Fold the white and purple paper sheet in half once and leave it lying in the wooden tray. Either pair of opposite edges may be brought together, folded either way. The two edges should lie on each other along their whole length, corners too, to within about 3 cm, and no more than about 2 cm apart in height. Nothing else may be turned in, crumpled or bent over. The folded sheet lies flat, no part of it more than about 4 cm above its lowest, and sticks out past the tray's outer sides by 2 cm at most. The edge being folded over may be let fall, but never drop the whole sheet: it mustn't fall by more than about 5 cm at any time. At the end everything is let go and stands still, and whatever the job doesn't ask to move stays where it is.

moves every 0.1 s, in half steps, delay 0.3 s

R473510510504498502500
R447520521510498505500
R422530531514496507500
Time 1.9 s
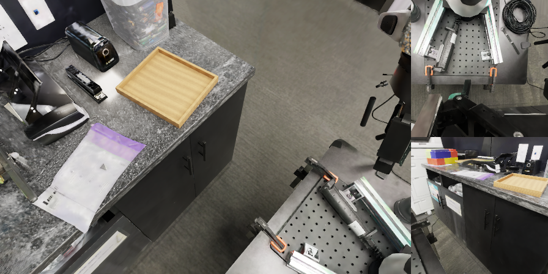C560 R572600299507593465436478427084e647531236

R434526522510496505500
R428528521510498507494
R420528525509498509494
R410530530511498511495
R428522521510500507500
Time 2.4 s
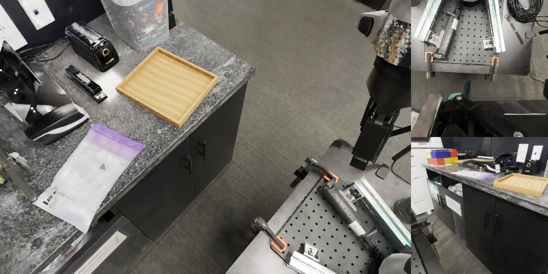C560 R563605303506596471438481424083e645529238

R426522523510500507500
R420522527510500507500
R408522532511500509500
R424516523510502507500
R420518525510500507494
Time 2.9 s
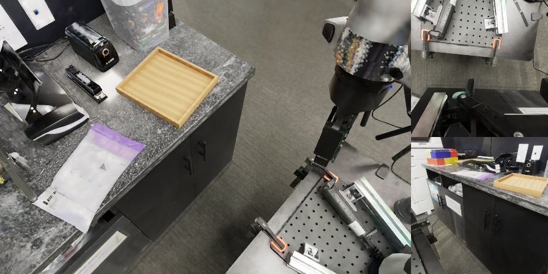C560 R551610308502598478441484421078e639527243

R414520526509500509494
R406522532511500509500
R424516523508502507500
R422520525510502507500
R416520531511500509500
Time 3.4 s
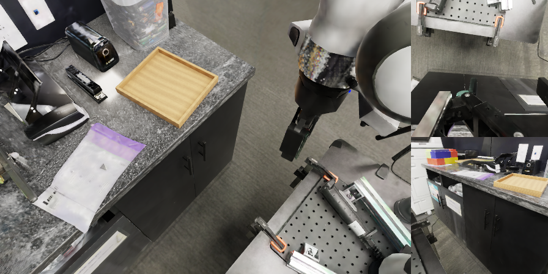C560 R537616313497599486444487418071e632525248

R406524534513500509500
R426518525510500507500
R424520529510500505495
R420522535512500505495
R409524540516500507495
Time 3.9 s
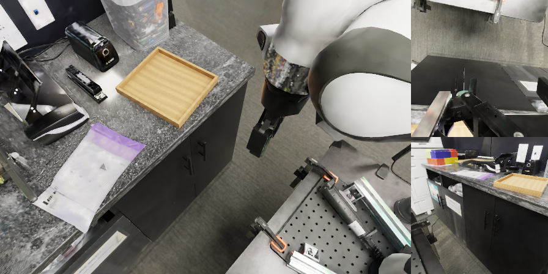C560 R525620317493599492445489417071e625524253

R428520531514500505500
R424522531514500505500
R420522535514498505500
R409524538516498507500
R428520531512500505500
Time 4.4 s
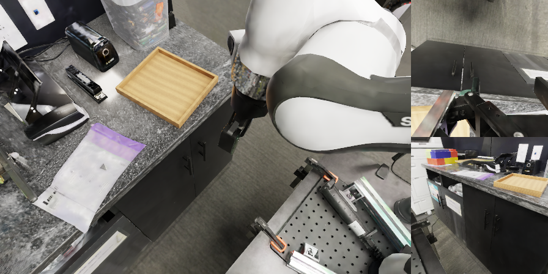C560 R513625322489599498447492416065e616525259

R424524531512500505494
R418524535514500507494
R407526540515498509500
R426520529512500507500
R422522531512500507500
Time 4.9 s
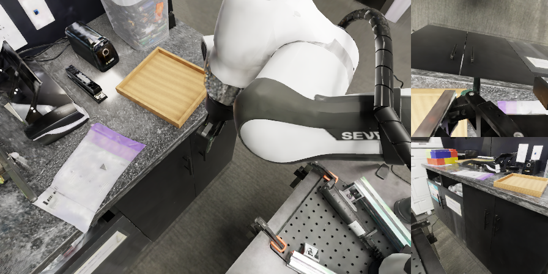C560 R499630328484599506449497414059e607526265

R416522535514498507500
R405526538515498509500
R424520529512500507500
R422524531512500507494
R416524535512500507494
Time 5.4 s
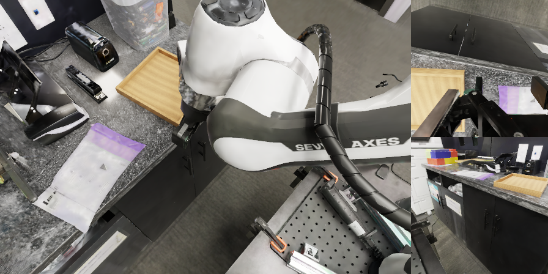C560 R486635333480597513451502413059e598530271

R405526538513498509500
R424520531512498507500
R422526533512500507500
R417530539512500507500
R409532544513500509500
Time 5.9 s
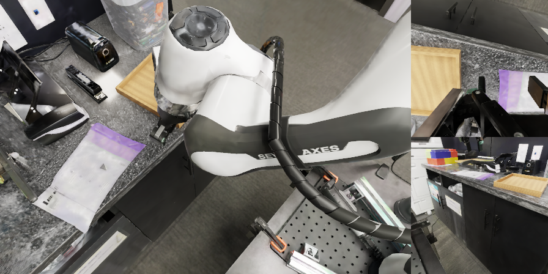C560 R475639337476595519452505412053e590534276

R427526537510500507500
R427534537510500505500
R425538541510500505500
R417544545510500507500
R413554548508502505500
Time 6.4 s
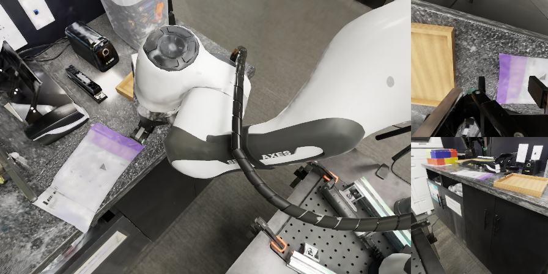C560 R463646341473594523453508412053e580541282

R413560548508502505500
R415560548506502504500
R431546540506502504500
R439538538506502502500
R446530534506502502500
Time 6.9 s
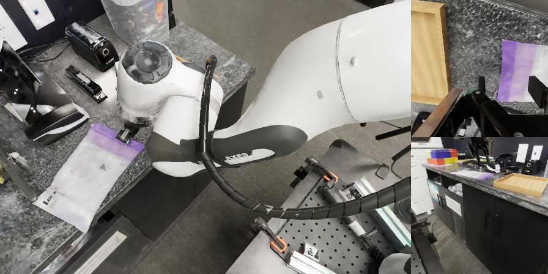C560 R452655347472593525453510412053e571550286

R452524531
R458522527
R464520526
R470516522
R475512520
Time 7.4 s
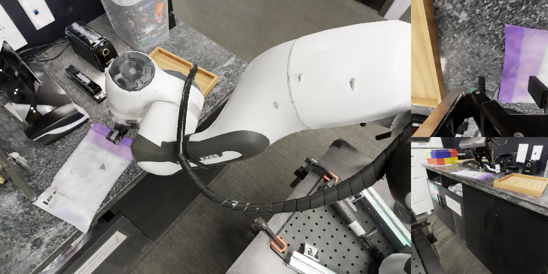C560 R443663351470592525453509412053e563560290

R479510519
R481510517
R481510517
R485508515
R489504513
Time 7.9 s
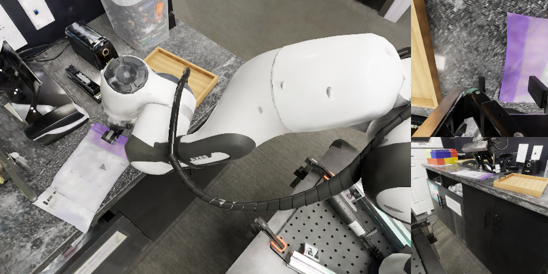C560 R440666353470592526453509412053e561565291

R493500512
R495498510
R497498510
R497498508
R498500504
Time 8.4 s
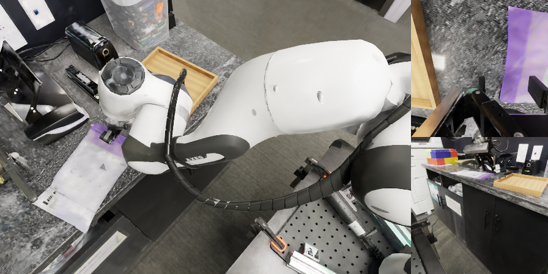C560 R438667354470592526453510412053e559567292

hold
hold
hold
hold
hold
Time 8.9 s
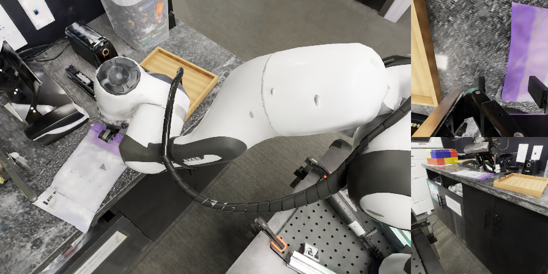C560 R438667355471592527453511412053e559568291

hold
R490508497500496500500
R480520497500494500500
R470530494500490500500
R462536492500488500500
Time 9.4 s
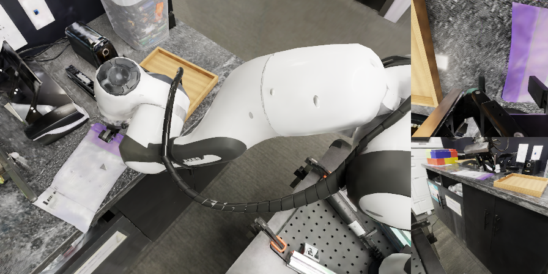C560 R438667355471592528453511413053e558569291

R468538494498488500500
R476536496498492500500
R484530499498494502500
R490526499498494502500
R490518499498494502500
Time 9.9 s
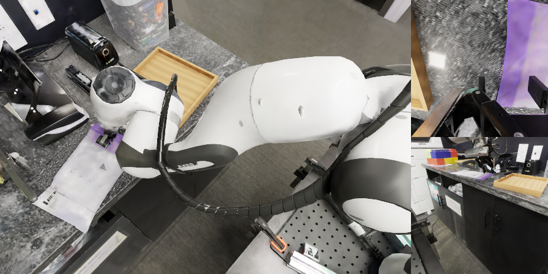C560 R434673354471592527455512411053e556574292

R490512497500494502500
R490506497500494502460
R492506497500494502460
R494506498498494502460
R498508500498494502460
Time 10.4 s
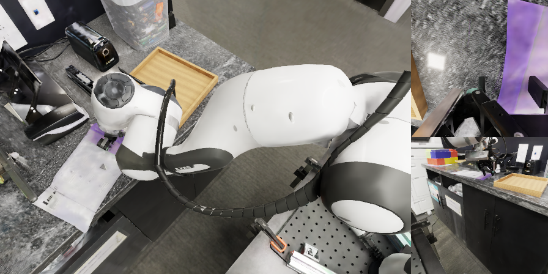C560 R433676354471592527455512411046e555577292

R498510500498494502469
R498510500498496502478
R496510496498496502488
R496510494498498502492
R496508494498498502492
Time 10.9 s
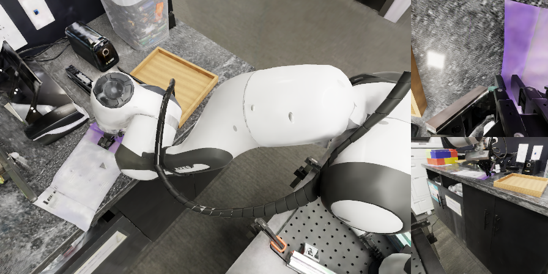C560 R433675355470592527457512411008e555577292

R496508494498498502492
R496508494
R496508494
R496508494
R496508494
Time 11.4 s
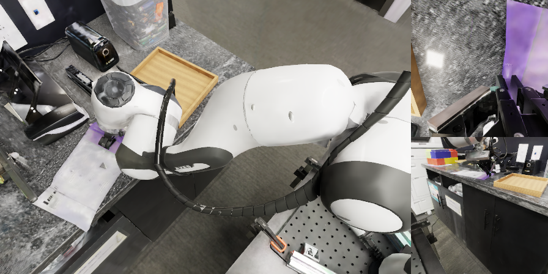C560 R433676355470592527458513410008e555577293

R496486494
R496466494
R506428502496504502492
R517394511498506502492
R531364520496508500492
R541350521496510498492
R538384506494508498492
R532428494494504498492
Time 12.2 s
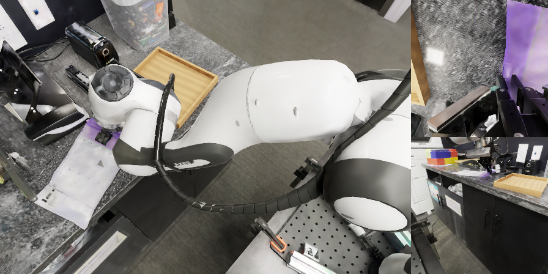C560 R432667357469591528456513411008e556574293

R527468484494502498492
R523492479494502498492
R523496481494502498492
R521490483
R519486487
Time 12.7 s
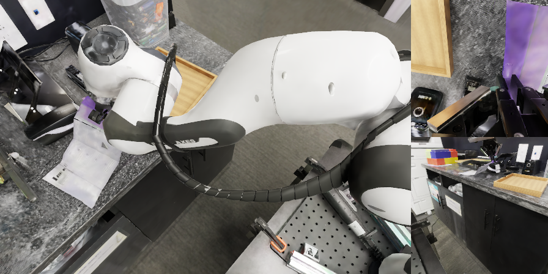C560 R434654360470591529454513412008e560567292

R515486489
R513490493
R508498497
R504502498
R500506502
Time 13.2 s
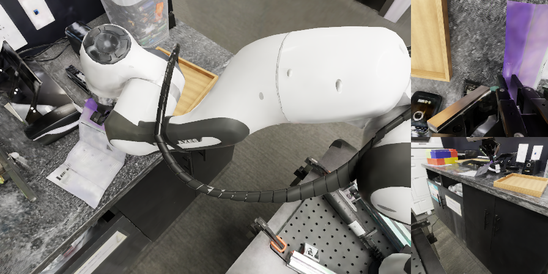C560 R436652358470591527453511412008e561565291

R496504502
R496502504
R494502502
R494502504
R494502502
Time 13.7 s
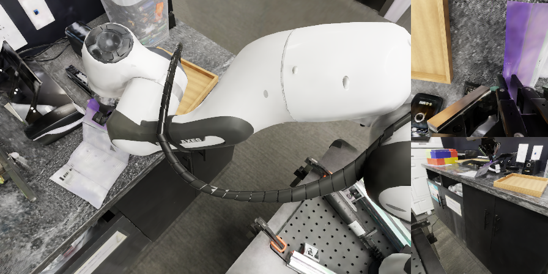C560 R438652358471592527453511412008e561564291

R494502504
R494502504
R494502504
R496502504
R494502504
R494500504
R496500504
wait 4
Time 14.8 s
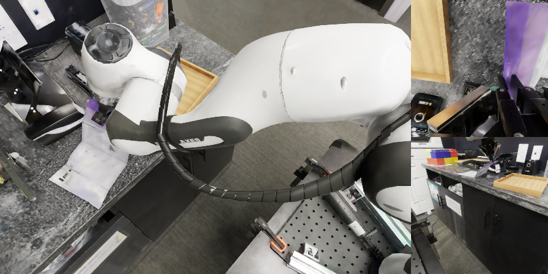C560 R437653358470592527453511412008e561564291

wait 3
R511518519500498500492
R521538539500496500492
R521538539
R519552545
R513554539
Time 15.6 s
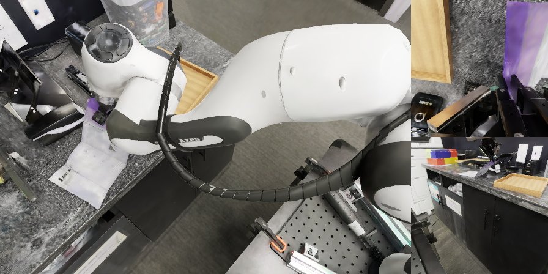C560 R438654360471592527454511412008e561565292

R506550530500496504492
R503548522
R499540518
R495534514
R493526510
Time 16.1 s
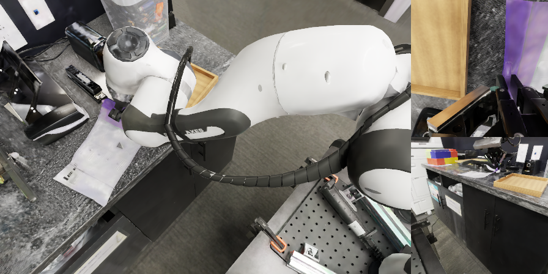C560 R443664368472593526455511412008e561569296

R491522507
R492520505
R492518505
R492518505
R492518505
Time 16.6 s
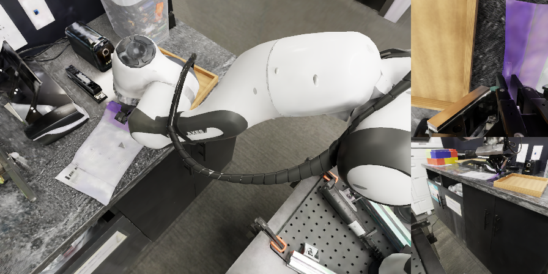C560 R444670369472593526455511411008e560573298

R492516505
R492512505504500504534
R492506505504500504534
R492500505504500504533
R492498505504500504524
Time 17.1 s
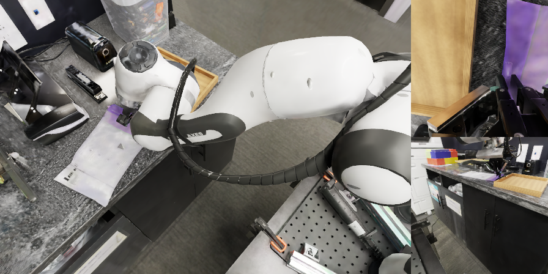C560 R444673370472593525455511411009e560574299

R494498506504500504515
R496500504502500504505
hold
hold
hold
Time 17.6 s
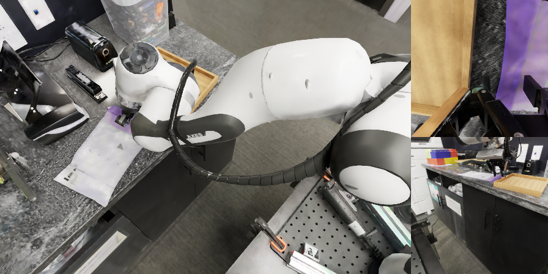C560 R443673370470592526455511411043e560575299

hold
hold
hold
hold
hold
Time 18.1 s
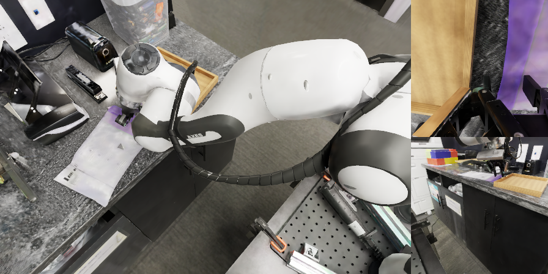C560 R443674370470592526455510411041e560575299

hold
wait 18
R496506498500496500500
R494510496
R494512498
R494512498
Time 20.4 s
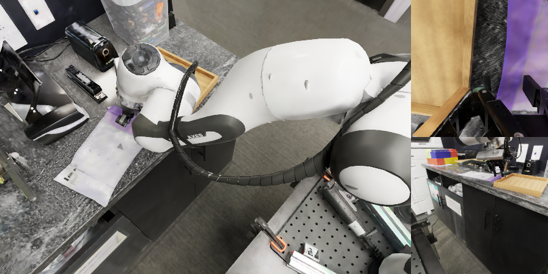C560 R443674370470592526455511411041e560575299

R494512500500498500460
R492510499500498500460
R492508501500498502461
R492508501500498502471
R492508501500500502481
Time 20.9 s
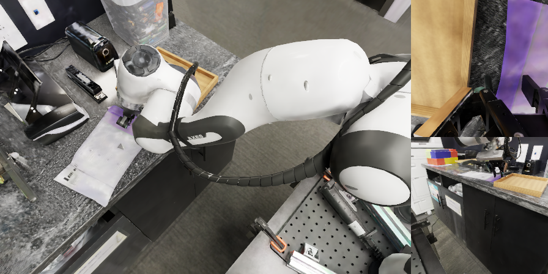C560 R443674369470592526457511410024e560575299

R492508501500500502490
R492508501500500502493
R494506504500500502493
R494504504500500502493
R494502504
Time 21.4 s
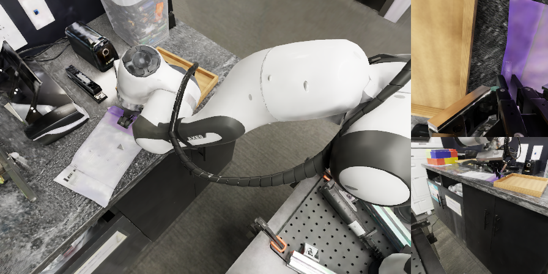C560 R443675369470592526457511410008e560575299

R494500504
R496500504
R496500504
R496480502
R498458502
R502426500500502500493
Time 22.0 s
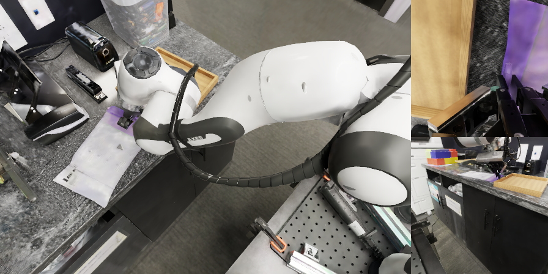C560 R443675370469592526457511410008e560575299

R512398499498504498493
R522380495496508496493
R531370492496510494493
R531404488496508494493
R529444486496506494493
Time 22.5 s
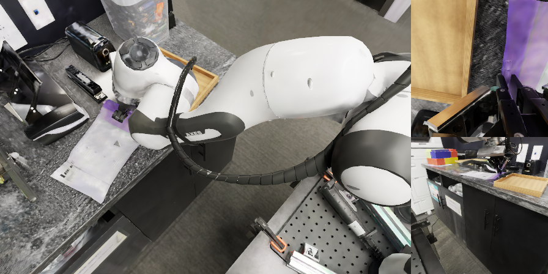C560 R440665371467590528456511411008e561572298

R527482484494504494493
R525502484494504494493
R525506484494504494493
R523502485496504496493
R519498487496504496493
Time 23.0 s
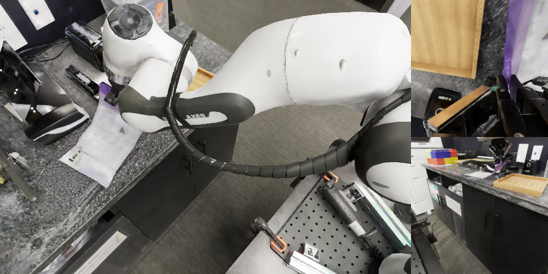C560 R441652372468590528455512412008e563566296

R515494489
R513490493
R506492494
R504496498
hold
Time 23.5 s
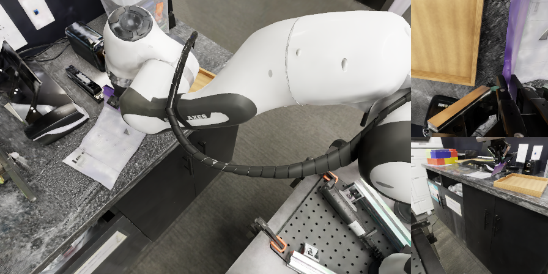C560 R444653370471592527454511412007e564565296

hold
R498504502
R496502502
R496500504
R496500504
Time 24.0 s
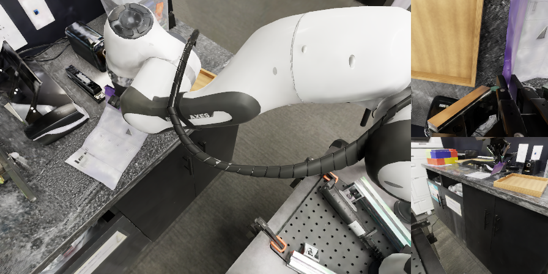C560 R445652370471592527453511412007e564563295

R496500504
R496500504
R496500504
R496500504
R496500504
R496500504
R496500504
R496500504
R502454502502504502493
R508410503502506502493
R516370499500510500493
R528346494498512498493
R533338490498512496493
R535342486498512496493
R542366505498510496493
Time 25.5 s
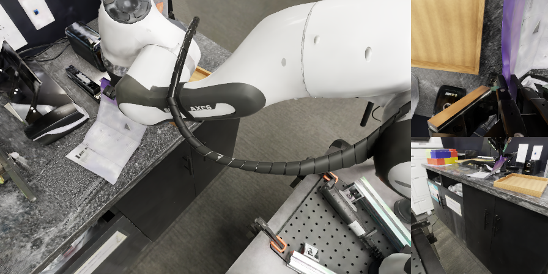C560 R444638371470591529450511414007e567560294

R546388525498508496493
R553412552
R558424568
R559448578
R559466580
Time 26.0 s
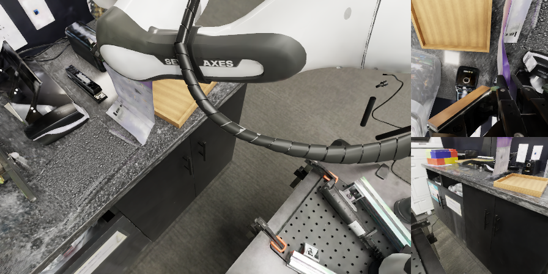C560 R451611374472591530444510418007e572552291

R550482565
R546500565
R546514565500494498493
R538520559
R538534563
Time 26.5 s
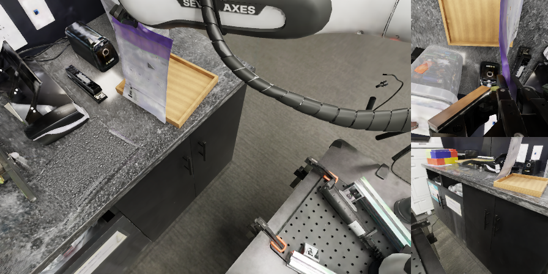C560 R461604388473591531443511418007e575551295

R536544565
R530546560
R532554562
R536556563
R534552558
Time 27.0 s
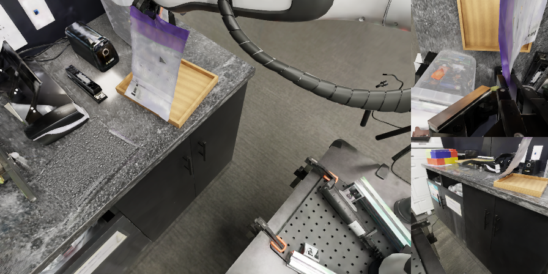C560 R470610401474592530444510418007e577554300

R536556559
R536560557
R531558550
R533562552
R533566552
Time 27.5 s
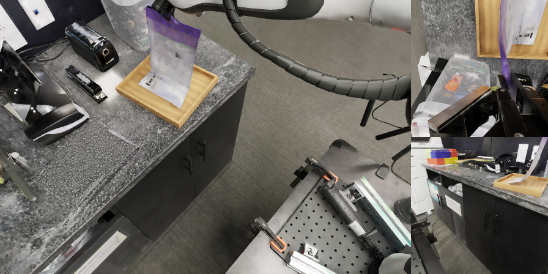C560 R477620412474592530444510418007e578558305

R531560550
R516566529
R501570508
R478564474
R463556447
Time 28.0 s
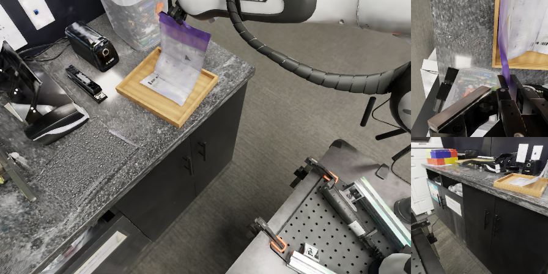C560 R483632420474592530444510418007e578562309

R466538446
R462526435
R465520430
R472516432
R475522428
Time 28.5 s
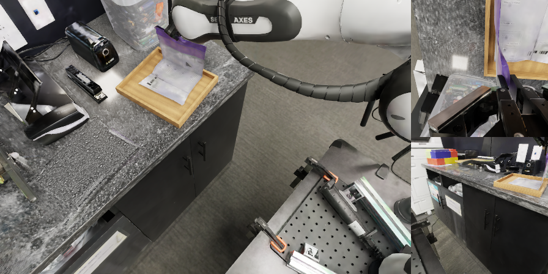C560 R476640414472592529446509417007e576563309

R479528428504502494493
R484530435504502494493
R486542439504502494493
R486550441504502496493
R491550449504502496493
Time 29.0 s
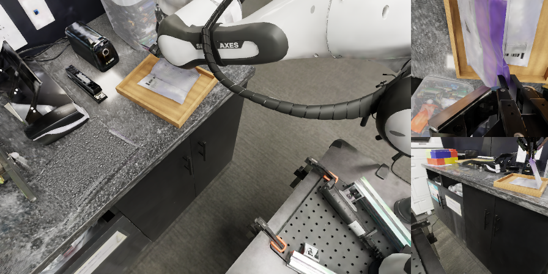C560 R467646401471592528446508416007e573563305

R491560455506502496493
R491562461506500496493
R492564467506500496493
R495548480506500496493
R499542488506500496493
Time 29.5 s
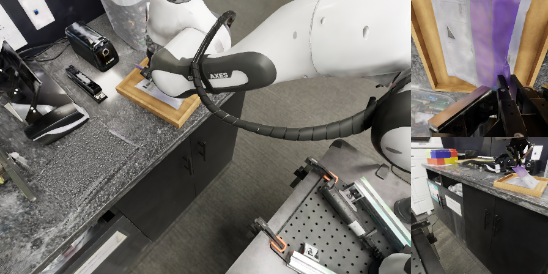C560 R462655391472592527445508417007e569563302

R501534492506500498493
R500532494506500498493
R502530494506500498493
R502526494506500498493
R502524494506500496493
